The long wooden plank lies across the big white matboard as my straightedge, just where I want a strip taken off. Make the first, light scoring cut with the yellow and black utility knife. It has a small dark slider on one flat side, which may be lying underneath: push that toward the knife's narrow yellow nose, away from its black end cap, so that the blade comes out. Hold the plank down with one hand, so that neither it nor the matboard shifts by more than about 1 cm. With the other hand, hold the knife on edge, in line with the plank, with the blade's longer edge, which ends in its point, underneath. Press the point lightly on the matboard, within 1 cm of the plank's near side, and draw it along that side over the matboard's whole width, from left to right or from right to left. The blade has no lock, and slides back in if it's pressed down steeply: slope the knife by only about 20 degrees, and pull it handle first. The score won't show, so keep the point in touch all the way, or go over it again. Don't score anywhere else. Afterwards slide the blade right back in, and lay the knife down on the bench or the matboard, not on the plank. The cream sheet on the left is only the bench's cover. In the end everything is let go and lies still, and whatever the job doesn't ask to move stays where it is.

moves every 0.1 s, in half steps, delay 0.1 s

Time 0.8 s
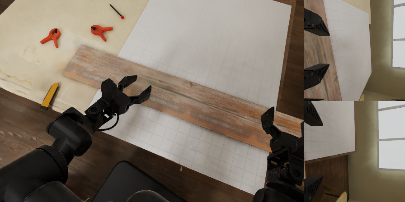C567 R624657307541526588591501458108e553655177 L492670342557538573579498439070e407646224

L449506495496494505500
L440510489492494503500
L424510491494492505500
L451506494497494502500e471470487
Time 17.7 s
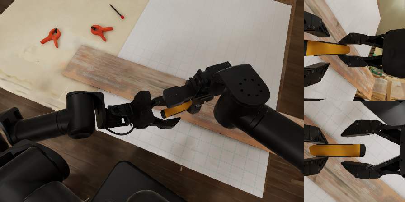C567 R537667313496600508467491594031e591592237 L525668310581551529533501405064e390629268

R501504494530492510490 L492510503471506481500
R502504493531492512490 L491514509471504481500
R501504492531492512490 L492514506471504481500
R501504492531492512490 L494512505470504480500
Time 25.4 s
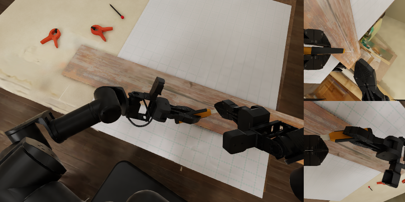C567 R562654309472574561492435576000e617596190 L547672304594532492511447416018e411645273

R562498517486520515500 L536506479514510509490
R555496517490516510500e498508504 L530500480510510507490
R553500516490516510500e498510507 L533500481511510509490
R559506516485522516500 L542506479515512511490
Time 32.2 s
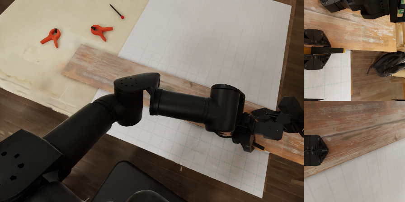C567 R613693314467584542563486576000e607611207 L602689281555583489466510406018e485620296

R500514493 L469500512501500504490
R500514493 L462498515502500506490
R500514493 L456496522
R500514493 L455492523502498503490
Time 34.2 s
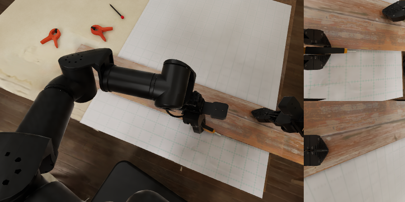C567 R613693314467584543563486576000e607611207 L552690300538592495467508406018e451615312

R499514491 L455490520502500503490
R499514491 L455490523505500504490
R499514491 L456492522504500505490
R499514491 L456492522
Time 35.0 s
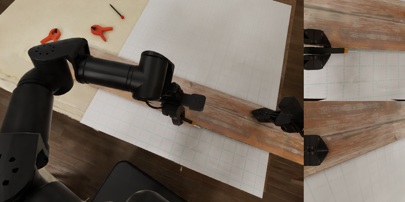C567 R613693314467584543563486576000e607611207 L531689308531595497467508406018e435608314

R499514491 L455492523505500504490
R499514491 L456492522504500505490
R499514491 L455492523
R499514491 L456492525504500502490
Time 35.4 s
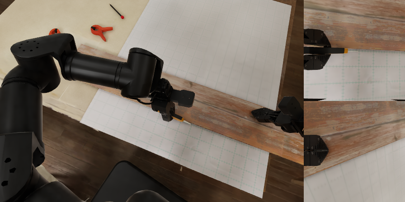C567 R613693314467584543563486576000e607611207 L521689312527596498467508406018e428604314

R499514491 L455492523505500504490
R499514491 L455492520502500503490
R499514491 L456492522502500503490
R499514491 L456492522502500503490
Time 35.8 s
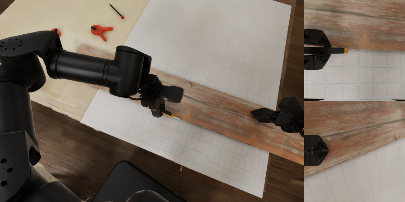C567 R613693314467584543563486576000e607611207 L510689317523597500467508406018e420600313

R499514491 L456492522502500503490
R499514491 L455492523502500503490
R499514491 L456492522502500503490
R499514491 L458492521504500502490
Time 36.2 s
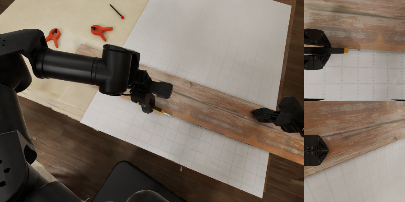C567 R613693314467584543563486576000e607611207 L500689321519598501467507406018e413597310

R499514491 L458492521505500504490
R499514491 L456492522504500505490
R499514491 L456492522
R499514491 L456494522502500503490
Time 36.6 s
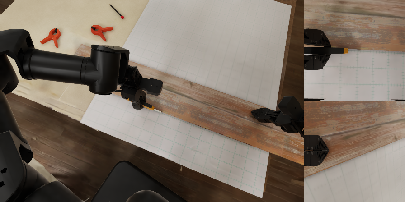C567 R613693314467584543563486576000e607611207 L489689325516599503467508406018e407595307

R499514491 L456494522
R499514491 L458494521502502503490
R499514491 L455494523504500505490
R499514491 L458494523
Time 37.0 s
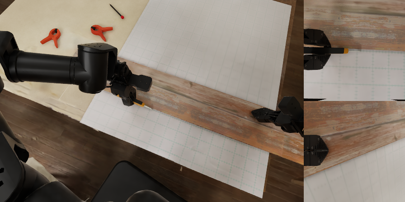C567 R613693314467584543563486576000e607611207 L479689329512599504467507406018e400593303

R499514491 L455494523502500503490
R499514491 L454494526504500505490
R499514491 L458494523502500503490
R499514491 L455494523502500503490
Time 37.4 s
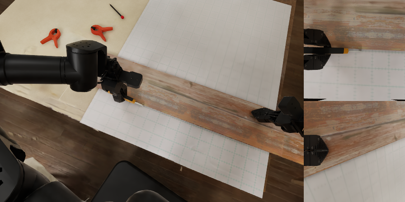C567 R613693314467584543563486576000e607611207 L469689333508600505467507406018e395592299

R499514491 L456494525504500505490
R499514491 L458494523
R499514491 L456496525504500502490
R499514491 L454496526504498505490
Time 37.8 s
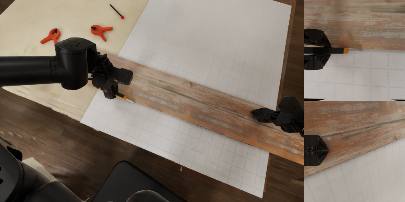C567 R613693314467584543563486576000e607611207 L458688337504600506467507406018e391590295

R499514491 L456496522504500505490
R499514491 L454496521
R499514491 L451498521502500503490
R499514491 L452496523502500506490
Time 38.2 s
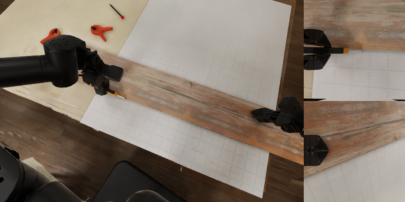C567 R613693314467584543563486576000e607611207 L448688342501600508467507406018e387589291

R499514491 L455496523502500506490
R499514491 L453496524
R499514491 L453496524502500503490
R499514491 L453496527504500505490
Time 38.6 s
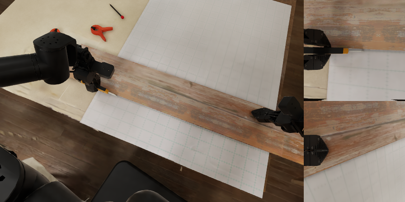C567 R613693314467584543563486576000e607611207 L437688345496600508467506406018e385589288

R499514491 L457494526504500505490
R499514491 L453494524
R499514491 L475496516
R499514491 L477494516504500505490e500488500
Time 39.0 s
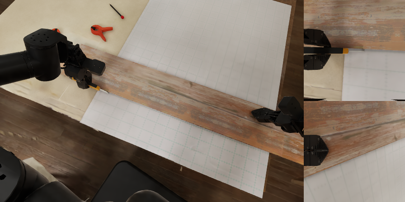C567 R613693314467584543563486576000e607611207 L427689349493599509468506406018e383588286

R499514491 L479494518506502508490e502488503
R499514491 L477496519505500506490
R499514491 L488498511
R499514491 L491496511504502502490
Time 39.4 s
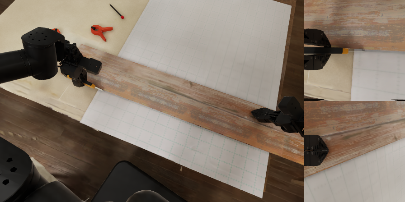C567 R613693314467584543563486576000e607611207 L422688352488599510468506405018e383586286

R499514491 L491496511
R499514491 L490496510502502503490
R499514491 L490496510
R499514491 L494496509502500503490
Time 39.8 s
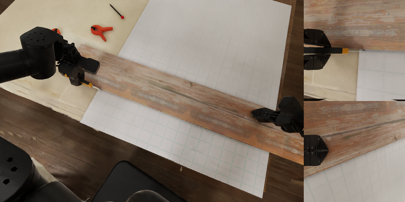C567 R613693314467584543563486576000e607611207 L419688353486598512467506406018e383586286

R499514491 L493496510
R499514491 L496496508
R499514491 L500496507
R499514491 L502496506
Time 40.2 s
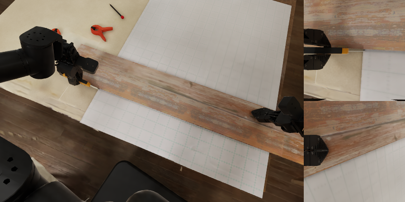C567 R613693314467584543563486576000e607611207 L416688354484598512468506406018e383586286

R499514491 L506496505
R499514491 L506496505
R499514491 L506496505
R499514491 L506496505
R499514491 L506496505
R499514491 L505496504
R499514491 L504498502
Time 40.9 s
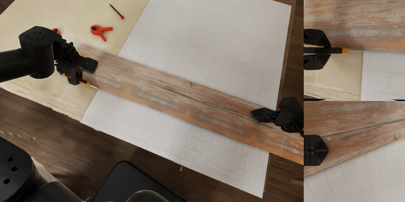C567 R613693314467584543563486576000e607611207 L416688354484598512468507406018e383586286

R499514491
R499514491
R499514491
R497500490 L503486500
R496486491 L506472501503502500490
R476466495495500506540 L526460496506508498490
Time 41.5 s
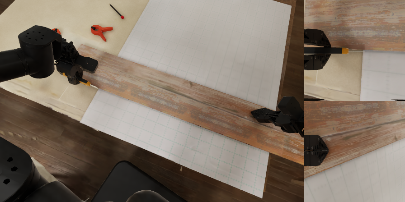C567 R613693313467585542564487576000e607610206 L417686354484598513467507406018e382586285

R458450501494500509540 L547456486509514496490
R442456505494498512540 L563468481512518493490
R436470504492498513535 L569482479514520495490
R439480505492500513522 L566490479511520495490
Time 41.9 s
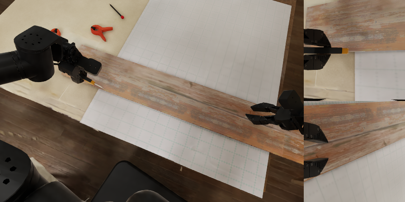C567 R604686313461584538564495577042e609608206 L427679352489597522458516411018e380584282

R435480505492500513513 L567494476511520495490
R435480503492498513505 L564494476514520495490
R434480504492498513500 L566496472511520495490
R436480504492500513500 L564496473511520495490
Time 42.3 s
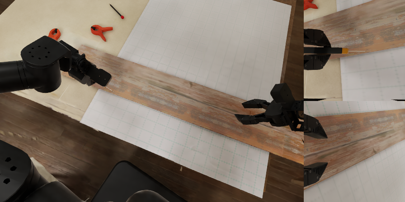C567 R591682313453582532564506577060e608608208 L441676349497594533446526420018e380584282

R434480504492498513500 L568496475512520493490
R435480505492498513500 L569498472511520495490
R435480505492498513500 L568498471511520495490
R434480504492500513500 L569498472511522495490
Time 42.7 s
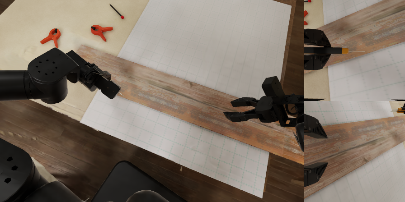C567 R578679314445579527563517576060e606608212 L455674345507590542437537432018e381585283

R435480503492500513500e484512519 L566498472511520495490
R436480504492498513500e481512521 L567498473511520495490
R431482503491498514500 L568498471511522495490
R434484504491500514500 L564498473511520495490
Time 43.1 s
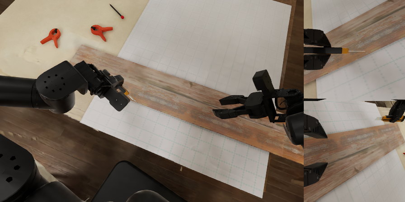C567 R565675315438575522560528575060e603609216 L469672341517585550429546446018e384587287

R435482503492500513500 L564498473511520495490
R438482503492500513500 L569498472511520495490
R435484503492498513500 L566500472509520496490
R435484503489500513500 L565500470509520496490
